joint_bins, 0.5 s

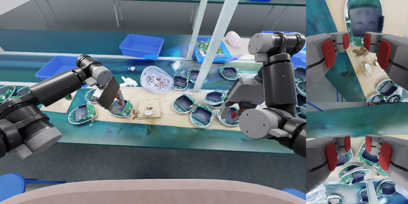R joints -34 108 -81 67 -20 -121 8, 453 -420 189, 1 0 -100, 17 99 0, 42. L joints -145 -108 137 -34 -24 74 -110, 572 204 108, 21 -8 -98, 89 -39 22, 42. Torso joints 127. Base. Camera 77 1 805, 61 -2 -79, -1 -100 1

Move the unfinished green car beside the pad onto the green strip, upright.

127 128 128 128 128 128 128 101 189 140 113 32 189 154 106 100 130 128 128 128
